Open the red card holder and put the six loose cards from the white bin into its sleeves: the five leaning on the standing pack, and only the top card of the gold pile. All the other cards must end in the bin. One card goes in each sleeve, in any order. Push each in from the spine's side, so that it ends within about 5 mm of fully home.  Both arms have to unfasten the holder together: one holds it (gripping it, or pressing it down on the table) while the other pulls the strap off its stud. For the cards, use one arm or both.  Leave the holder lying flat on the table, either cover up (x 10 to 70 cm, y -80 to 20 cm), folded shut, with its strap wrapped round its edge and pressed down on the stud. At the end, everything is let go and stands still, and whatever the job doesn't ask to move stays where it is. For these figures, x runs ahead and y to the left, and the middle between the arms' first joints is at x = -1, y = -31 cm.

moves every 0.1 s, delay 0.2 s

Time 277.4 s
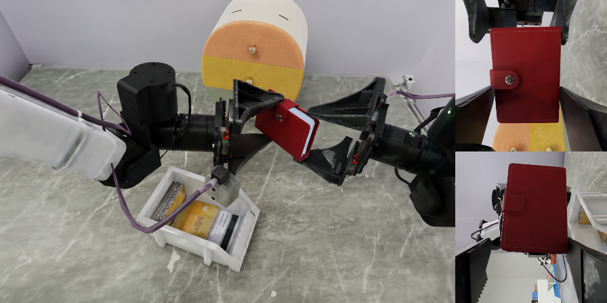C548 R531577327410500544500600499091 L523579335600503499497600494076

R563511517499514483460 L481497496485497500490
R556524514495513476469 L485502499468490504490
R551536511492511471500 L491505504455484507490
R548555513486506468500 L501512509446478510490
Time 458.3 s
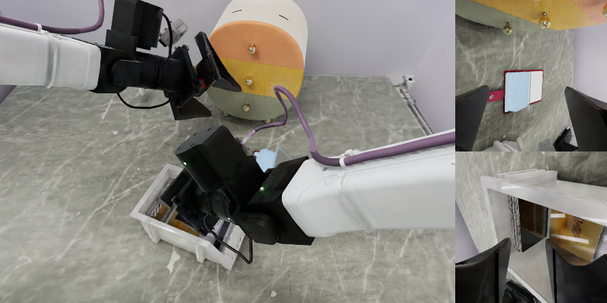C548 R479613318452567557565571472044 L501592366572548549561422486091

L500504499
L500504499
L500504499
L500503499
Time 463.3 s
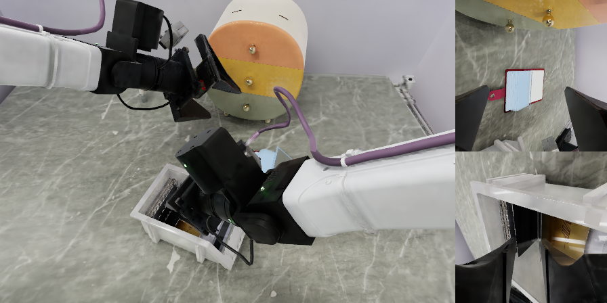C548 R482614317455570556567567470032 L501593366572549549562422487091

hold
hold
hold
R498498502500500500510
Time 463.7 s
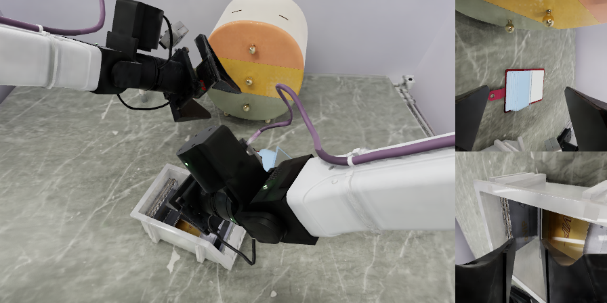C548 R482613316455570556568567470032 L501593366572549549562422487091

R496497503500500500510
R494496504500500500518
R491494505500499500512
R489492506500499500519
R489494506500499499512
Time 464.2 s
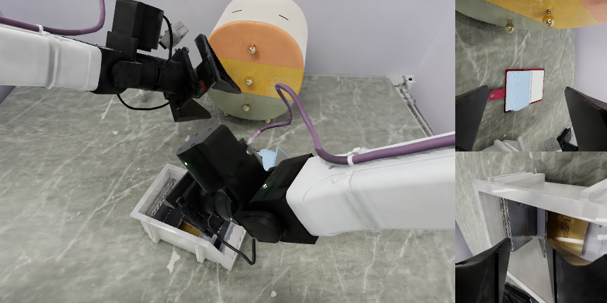C548 R481613317455570556568567470052 L501593366572549549562422487091

R490498504499498498518
R491502503498498497511
R490505503498498497508
R488506503498498497500
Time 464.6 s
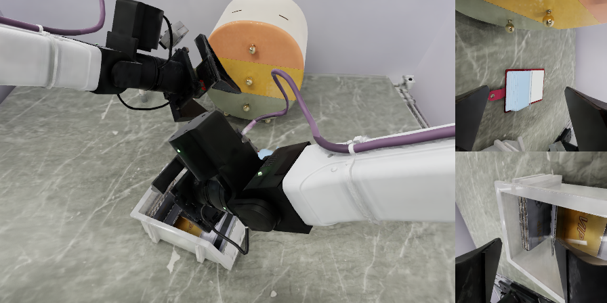C548 R479608318455569556567568470073 L501593366572549549562422487091

R487506503499498498500
R487506503
R488506502
R488506501
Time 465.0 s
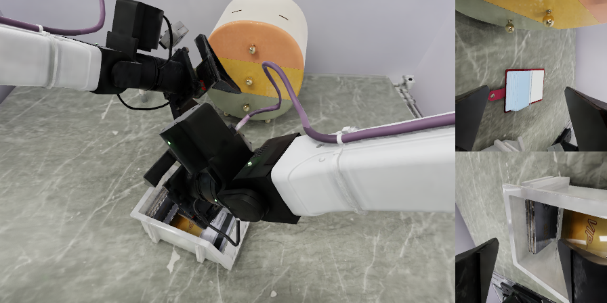C548 R476608320455570556567567470074 L501593366572549549562422487091

R487505501
R487505501
R489505500
R491506499
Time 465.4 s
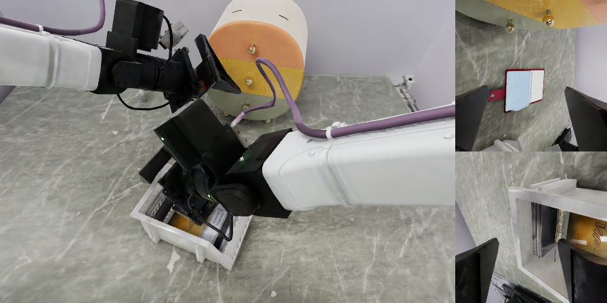C548 R474608321455570556567568470074 L501593366572549549562422487091

R493507498
R494507497
R494508497
R494507498
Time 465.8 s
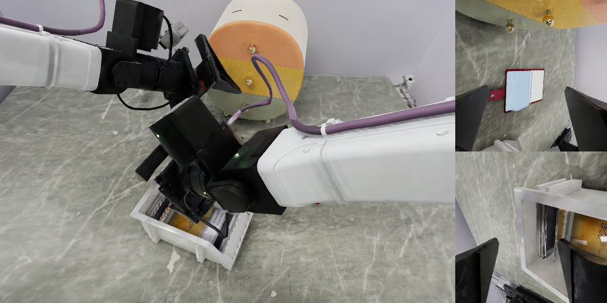C548 R474607322455570556568567470074 L501593366572549549562422487091

R495506498
R497503499
hold
hold
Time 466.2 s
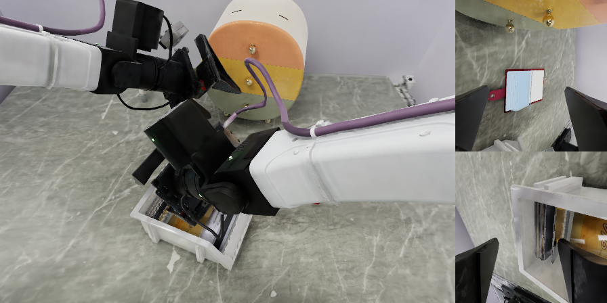C548 R473609321455571555569566470074 L501593366572549549562422487091

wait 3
R499500500
R498500501
R497500501
R496501502
R496502501
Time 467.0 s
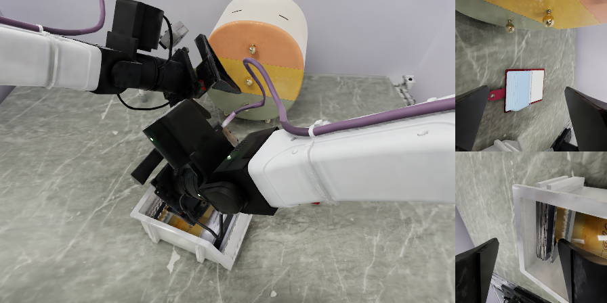C548 R472609321455571555569567471074 L501593366572549549562422487091

R497502501
R498502500
hold
hold
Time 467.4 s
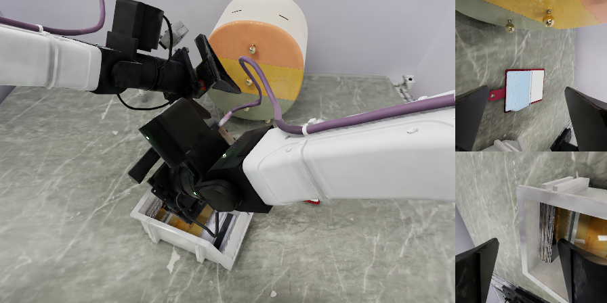C548 R471609322455571555569566471074 L501593366572549549562422487091

hold
R504500498
R508499497
R512498495500500502500
R516497493
R520496492501500503500
R518490493502500505500
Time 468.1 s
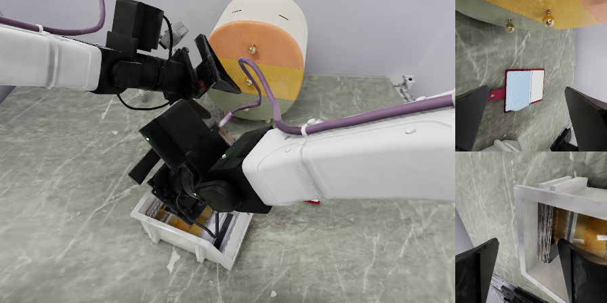C548 R473611321456572554570565470074 L501593366572549549562422487091

R514488496503501506488
R510490498503501506488
R508493499503501506482
R509496500503502505490
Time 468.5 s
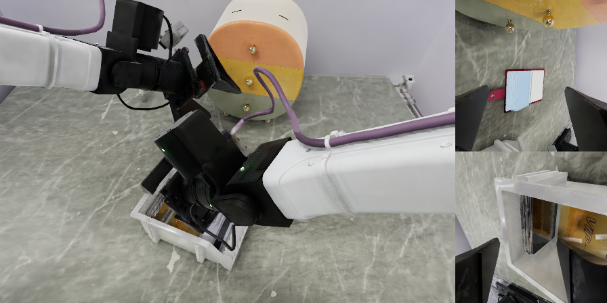C548 R476610318455571555569566471063 L501593366572549549562422487091

R510496500503502505484
R509495501504502505490
R508495501503502505494
R506496502503502505500
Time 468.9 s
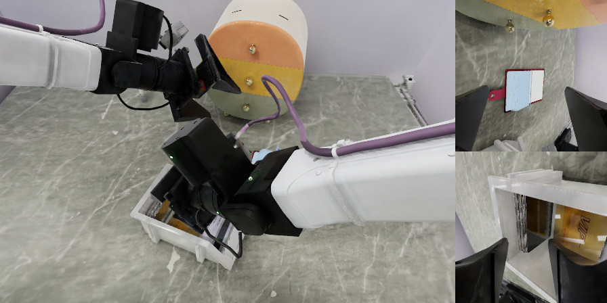C548 R478612317454569555568568472044 L501593366572549549562422487091

R505496503503502504500
R505497503503502504500
R505497503502502503500
R506498502502502502500
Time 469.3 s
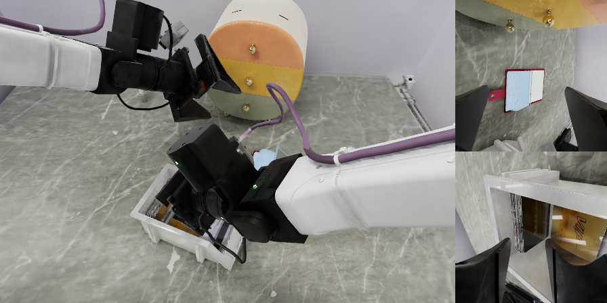C548 R478612317453568556567569473044 L501593366572549549562422487091

R506498502501502502500
R506498502501502502500
R507498502501502501500
R507498502
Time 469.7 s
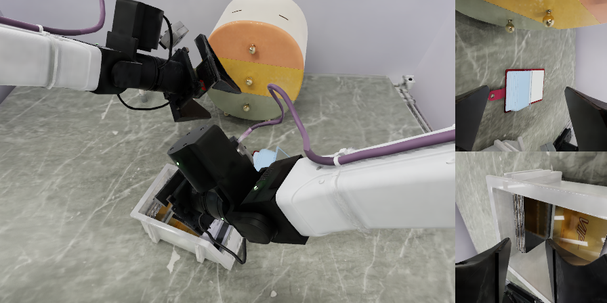C548 R478612317452567557566570473044 L501593366572549549562422487091

R506498502
R504496503501502502500
R502494503501502502500
R500495502
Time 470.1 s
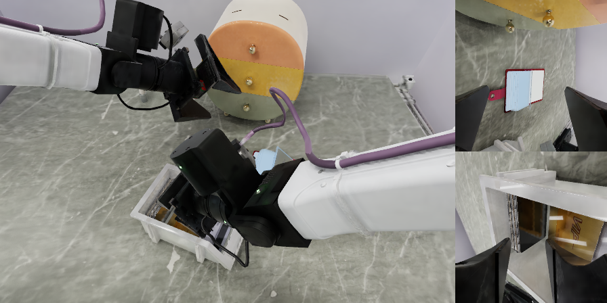C548 R479613316453567557566570473044 L501593366572549549562422487091

R500497502
hold
hold
hold
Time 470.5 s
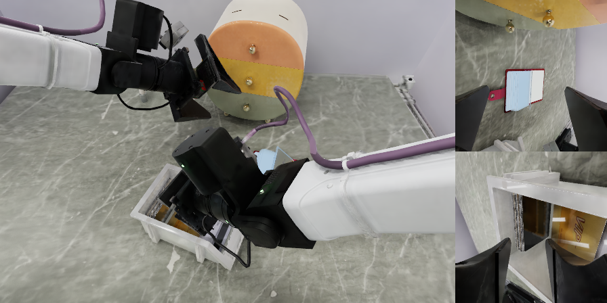C548 R479612317452566558565571473044 L501593366572549549562422487091

R500502500
R501504500
R501506500
R501507500499500498500
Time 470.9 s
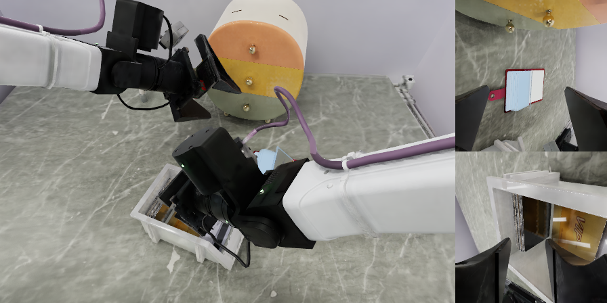C548 R479612317452566558565571472044 L501593366572549549562422487091

R501509499
R502511499499499497500
R502512499498499497500
R502514498498499497500
R502514498498499497500
R501514497498499497500
R501513497498499497500
R501514497498499497500
R501514497498499497500
R501514497498499497500
R501512497498499497500
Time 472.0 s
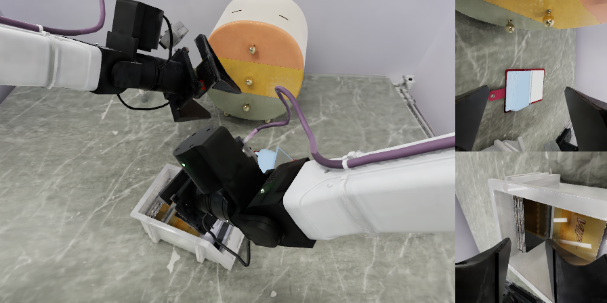C548 R479612317452566558564571472044 L501593366572549549562422487091

R501507498
R500502498
hold
hold
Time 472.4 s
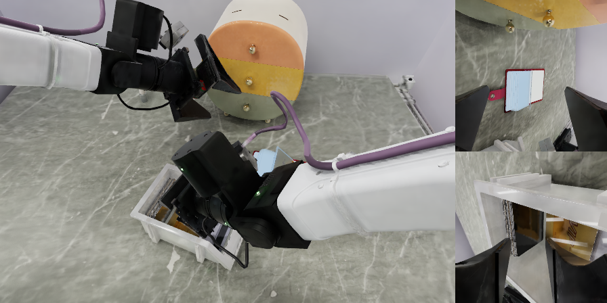C548 R479615317454568557566569471044 L501593366572549549562422487091

R501500500
hold
R502500501
R502500501500500500500
R502500501500500500489
R501500501500500500489
R501500500500500500492
hold
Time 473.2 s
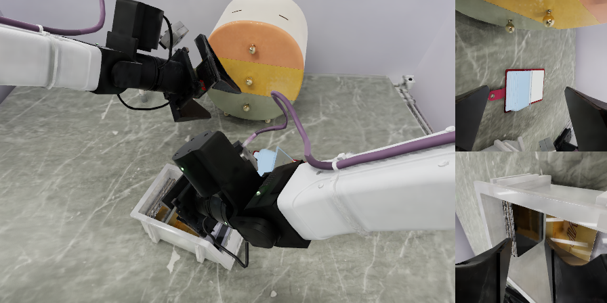C548 R480615317454568557566569471034 L501593366572549549562422487091

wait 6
R500500500500500500494
R500500500500500500494
R500500500500500500495
hold
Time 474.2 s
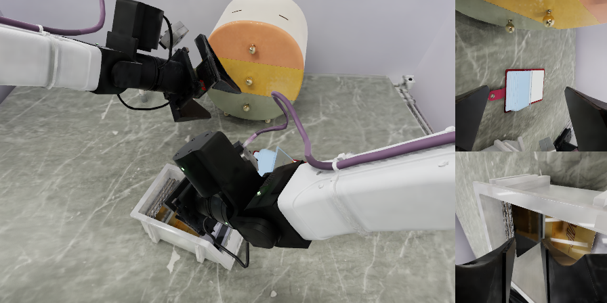C548 R479614318454567558566570471029 L501593366572549549562422487091

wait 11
R503502499499500498500
R504503498
R505503497498500497500
R504500497
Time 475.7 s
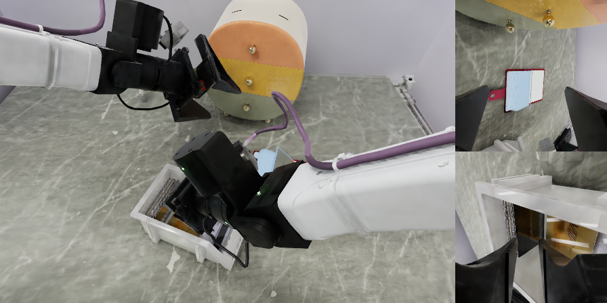C548 R480615317455569557567568470028 L501593366572549549562422487091

R502496498500499499500
R501493498
R500489499
R498486500
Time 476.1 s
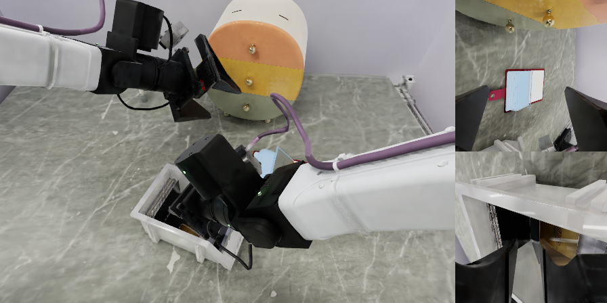C548 R483618316458572555569565468028 L501593366572549549562422487091

R496482501502499503500
R495480502503500504500
R494482503503500504500
R493482503503500505500
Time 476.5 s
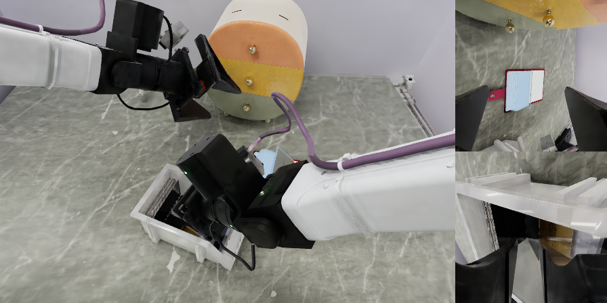C548 R484617315459573554570563468028 L501593366572549549562422487091

R493484504503500505500
R492484504503499505500
R493484504503499505500
R493484503503499504500
R492485503503499504500
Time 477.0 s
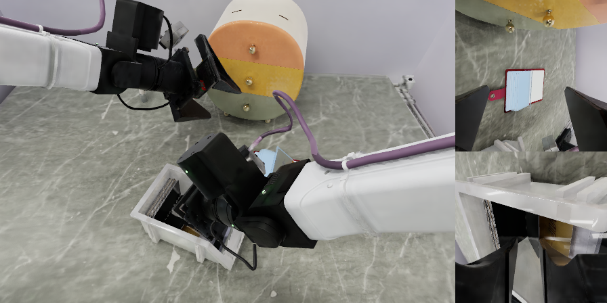C548 R484617315459573555570564468028 L501593366572549549562422487091

R493489502502499503500
R494493502502499503500
R494495502
R494495502
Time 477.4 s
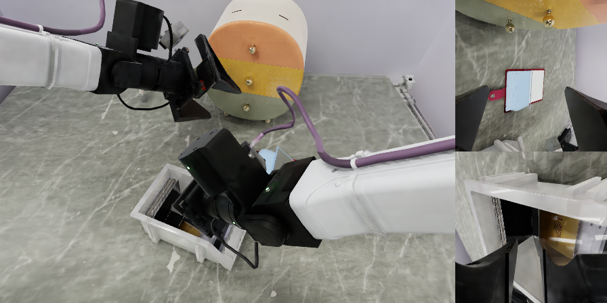C548 R484614315457571556569565469028 L501593366572549549562422487091

R495496501
R497497501
R498498501
R499499501
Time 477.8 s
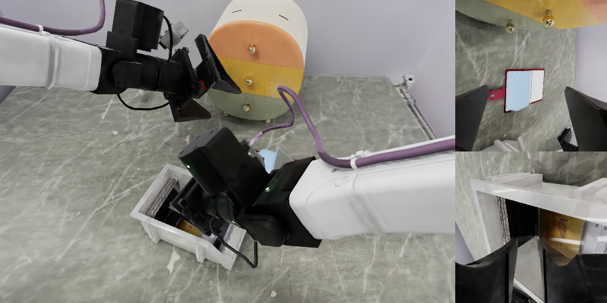C548 R483613316456570556568567470028 L501593366572549549562422487091

hold
hold
hold
hold
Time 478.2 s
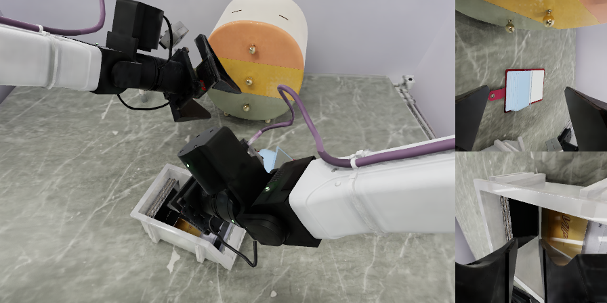C548 R482613316455569556568568470028 L501593366572549549562422487091

R500503500499501499500
R501505499
R502508499499500498495
R506512499498500497495
R507514499498500496492
R508517498497499496495
R510519497497499496491
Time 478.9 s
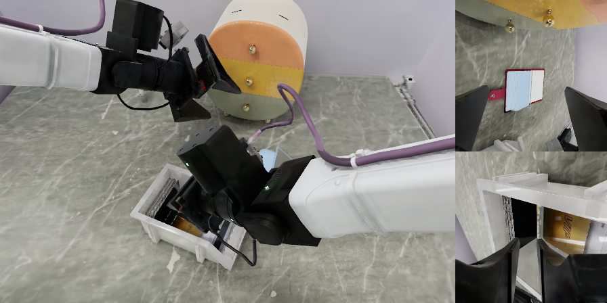C548 R482612316455569556567568471022 L501593366572549549562422487091

R511521497497499496494
R511521497497499495500
R511522495496499495500
R511523494496500495500
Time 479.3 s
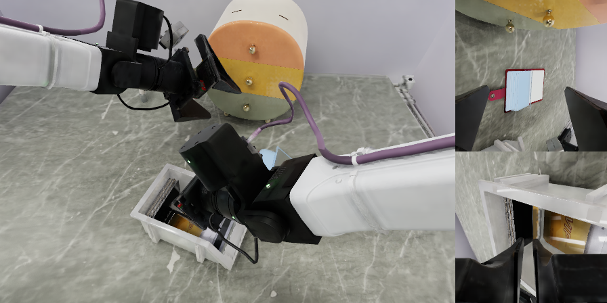C548 R482612317454569556567568472014 L501593366572549549562422487091

R511523494496500495500
R511522494496500495500
R511522494496500495500
R511522494496500494500
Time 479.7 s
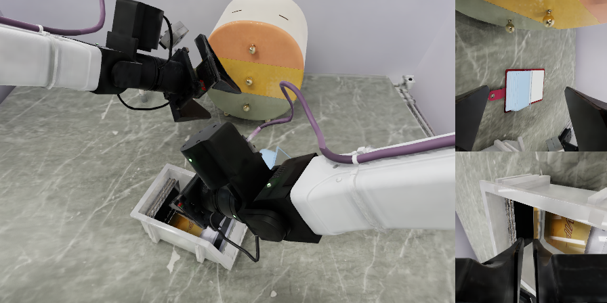C548 R482612317453568556567569472013 L501593366572549549562422487091

R511521494496500494500
R506511497498500496500
R502499500
R499494502
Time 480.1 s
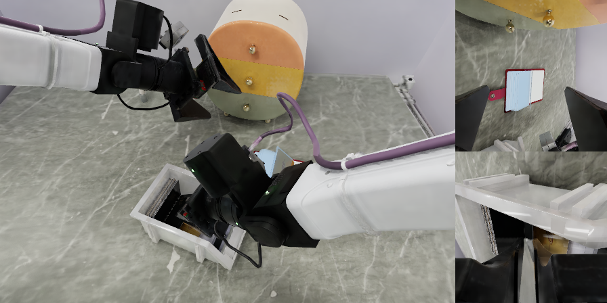C548 R485619315457573553571563470013 L501593366572549549562422487091

R498494502
R498494502
R498494502
R498493502
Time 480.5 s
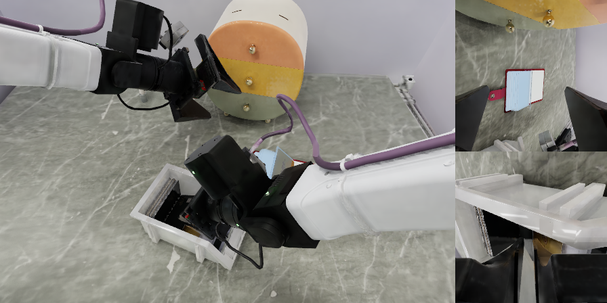C548 R485619315457574552572563469013 L501593366572549549562422487091

R497493502
R497493502
R497493502
R497493502
R497494502
R498496502
R499498502
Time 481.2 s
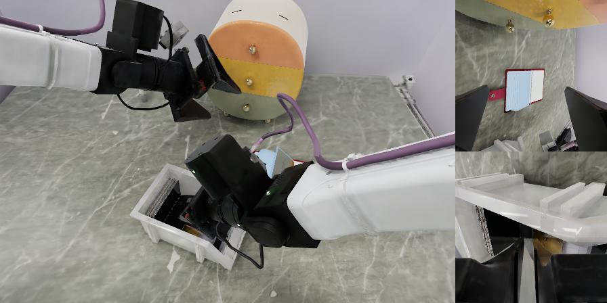C548 R485618315457573553571563470013 L501593366572549549562422487091

hold
hold
R500500501500501500495
R500500501500501500495
R500500501500500500494
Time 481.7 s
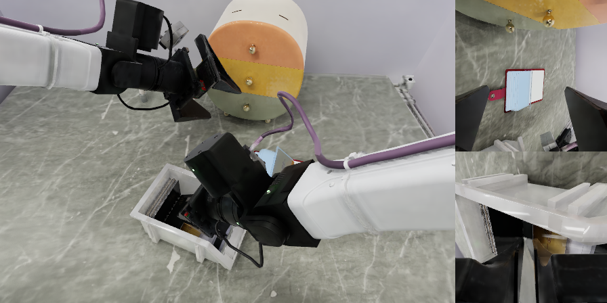C548 R485618315457573553571564470012 L501593366572549549562422487091

R500501500500500500495
R500501500500500500495
hold
hold
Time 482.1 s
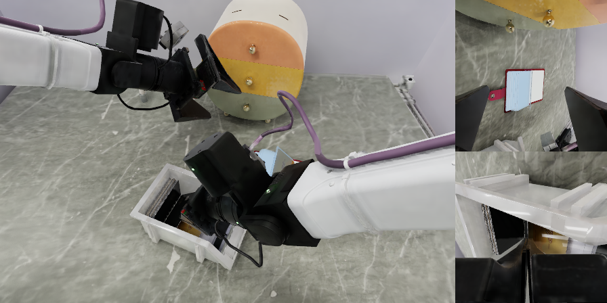C548 R484618315456573553571564470001 L501593366572549549562422487091

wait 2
R500497500501500501505
R500493501
R499490501502500503500
R499487501502500503500
R504475499502501503500
R508465497502501503500
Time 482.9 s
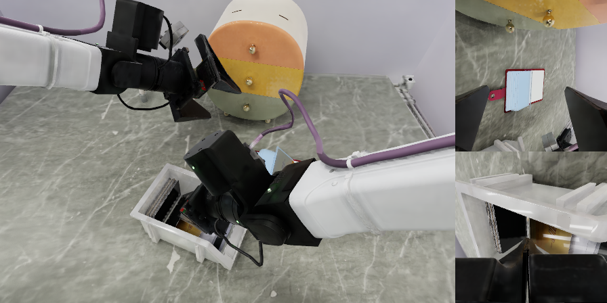C548 R484616316455571554570566471000 L501593366572549549562422487091

R515457495502501504500
R519455494502501505500
R518468494500501504500
R525480489499500503500
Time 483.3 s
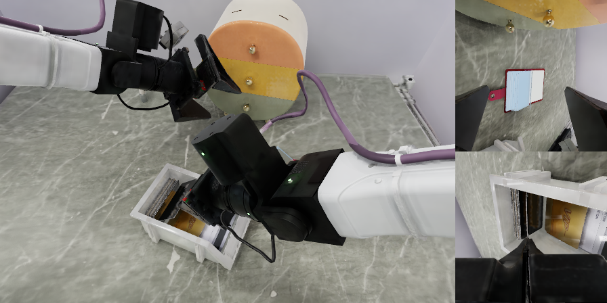C548 R486602315451566558565571474000 L501593366572549549562422487091

R533490484499499503500
R540494478498498504500
R532501480498497503500
R530504480497496501500 L508505490500502501500
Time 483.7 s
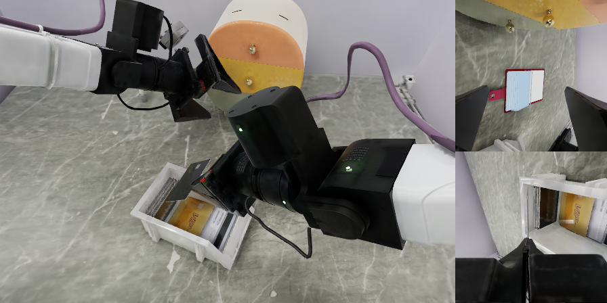C548 R495592314449560562559577475000 L501593366572549549562422487091

R532510479497496499500 L516511480498505501500
R541515476496496498500 L522516472497507502500
R534514478496496498500 L520515473498507502500
R533514483496494498500 L522514473498507502500
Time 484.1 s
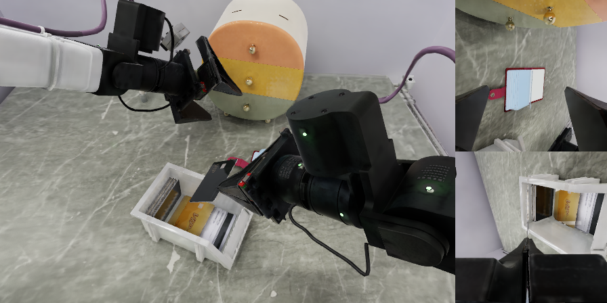C548 R505588310447556564555580476000 L503595363573551546562423487091

R534519486495493497500 L522515474498507502500
R542524486494492496500 L524517472498507502500
R533522485494492497500 L520517476498506502500
R529520486494490497500 L524520482499504502500
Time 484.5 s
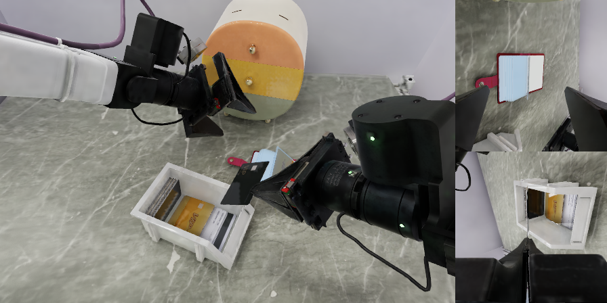C548 R518587310448554566554581476000 L510598355575553540562423484091

R529522489494488497500 L528522490
R535524492494488498500 L534526494
R527524491494489498500 L530520496
R522522488494486499500 L529509499
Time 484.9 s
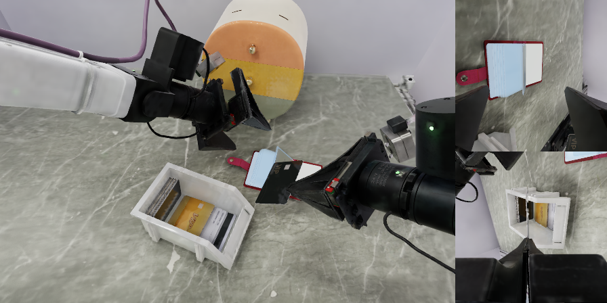C548 R531588312450555567555580475000 L517605349575556535564425482091

R521519488495484501500 L528498504503497497500
R530517492495485502500 L532493505504497496500
R523514493495488502500 L528495503503498496500
R518508492498485503500 L527496500502498497500
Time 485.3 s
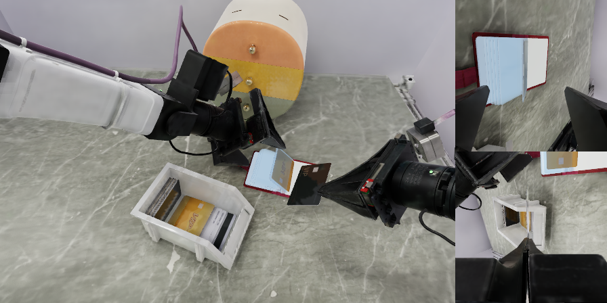C548 R544592313450558564557578474000 L524609347575556535564426482091

R518502495501484504500 L526494499
R528500500502486504500 L528489500501498498500
R522499500502488504500 L524489500
R519502498501487505500 L524491498
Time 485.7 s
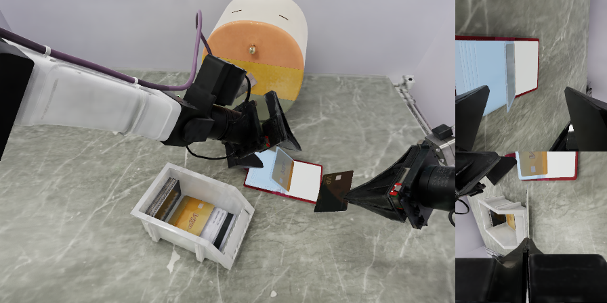C548 R555595314449561561559576474000 L532609345576555535563425481091

R520501497501487506500 L523496496
R528499501502488506500 L526499494498498501500
R522499500502490506500 L522501493498498501500
R504498495502490506500 L524507492498498503500
